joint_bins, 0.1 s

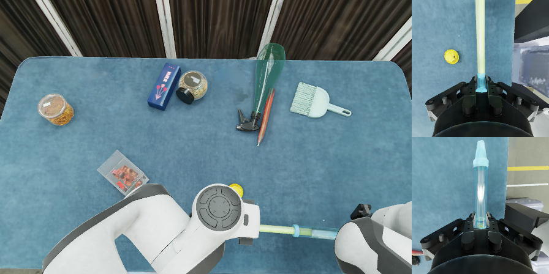R joints -16 -11 -8 -167 -2 154 22, 305 -375 89, -3 3 -100, -100 -2 3, 26. L joints -25 -2 -17 -156 -2 155 4, 299 -24 89, 0 -1 -100, -100 0 0, 18. Camera 242 -3 844, 36 3 -93, 10 -100 1

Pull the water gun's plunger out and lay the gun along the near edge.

126 133 124 129 127 133 120 0 126 132 124 128 132 132 117 0
